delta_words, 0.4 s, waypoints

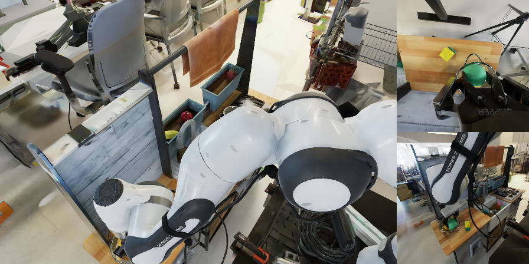R -188 855 289, 3 100 1, -49 2 -87, 57. Camera 933, 0 74 67, 100 0 0

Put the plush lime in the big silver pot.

R left 11 down 14 near 4 tipnear 1 cw 1 tipleft 1 close 40
